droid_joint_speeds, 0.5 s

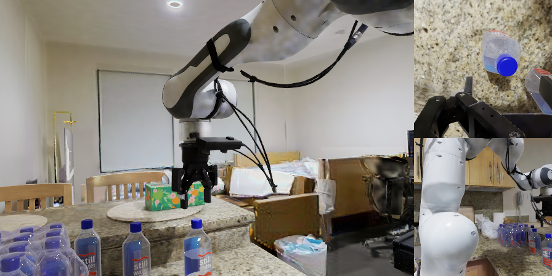R joints -3 3 -4 -113 1 116 -8, 566 -71 217, 0 0 -100, -1 100 0, 79. Camera 25 405 381, 72 -70 2, -69 -72 -3

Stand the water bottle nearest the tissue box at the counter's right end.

[0.00, 0.03, 0.01, -0.07, 0.00, 0.10, 0.01, 0.30]
